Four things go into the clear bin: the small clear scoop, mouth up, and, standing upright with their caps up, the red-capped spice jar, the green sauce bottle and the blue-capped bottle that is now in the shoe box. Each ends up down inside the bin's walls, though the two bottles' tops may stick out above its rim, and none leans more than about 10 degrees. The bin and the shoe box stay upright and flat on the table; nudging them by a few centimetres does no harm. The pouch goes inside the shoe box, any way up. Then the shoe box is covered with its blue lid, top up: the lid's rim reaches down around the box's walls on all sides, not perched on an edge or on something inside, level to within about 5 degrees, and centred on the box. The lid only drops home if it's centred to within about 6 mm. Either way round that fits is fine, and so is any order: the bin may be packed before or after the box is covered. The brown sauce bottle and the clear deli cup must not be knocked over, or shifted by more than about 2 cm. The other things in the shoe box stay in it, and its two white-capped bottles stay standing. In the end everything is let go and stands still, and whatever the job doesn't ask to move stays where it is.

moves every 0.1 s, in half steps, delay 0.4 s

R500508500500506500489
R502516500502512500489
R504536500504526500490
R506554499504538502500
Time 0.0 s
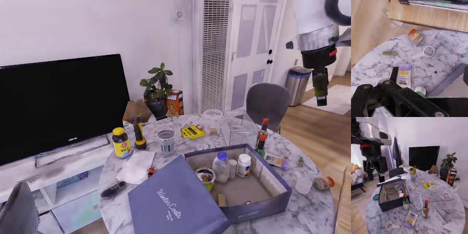C527 R617555375534594496446516418088e668465288

R506570499506548501500
R506578499506554501500
R506582499506556501500
R506582497508556503500
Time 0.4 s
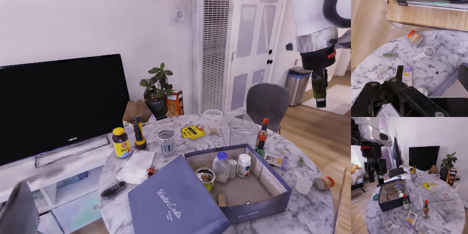C527 R617557375535594495441518421077e667465289

R506580497508556503500
R506578497508558503500
R506578497508558501500
R506578497508558501500
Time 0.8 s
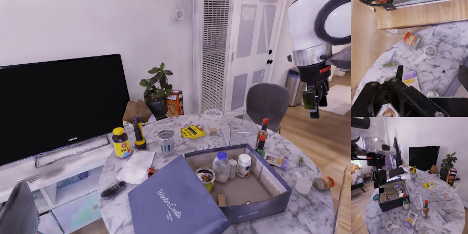C527 R618567375533594489424520438077e664464291

R506578497508556501500
R506578497508556501500
R506578497508558501500
R506578497506558501500
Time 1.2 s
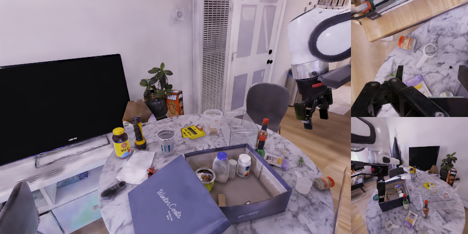C527 R620578375529594484410521461077e659462295

R506578497506558501500
R508578497506558501500
R508584497508558501500
R508588495508558501500
